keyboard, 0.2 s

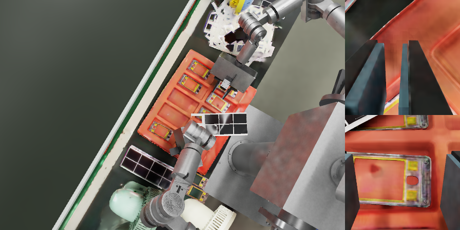R 179 1147 222, -35 77 -53, -84 0 55, 40. L 8 1174 -9, -35 93 -9, -27 0 96, 7. Camera 1268, -1 99 11, 100 1 0

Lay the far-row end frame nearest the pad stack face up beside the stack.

R> x1 L> a18 r3 w23 i1 e12 j1 x1
